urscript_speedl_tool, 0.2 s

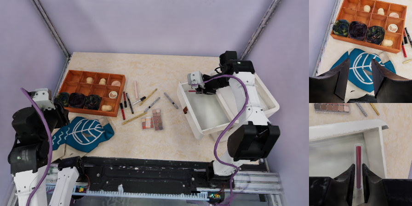R 201 672 450, -64 74 19, -7 -31 95, 13. L -374 633 319, -12 43 90, 99 0 13, 40. Camera 894, 1 87 50, 100 -1 0

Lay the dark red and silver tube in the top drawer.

speedl(in_tool([-0.030, -0.013, 0.047, 0.07, -0.35, -0.10]), a=5) # right
rq_move(255) # right
speedl(in_tool([0.000, 0.000, 0.000, 0.00, 0.00, 0.00]), a=5) # left
rq_move(141) # left
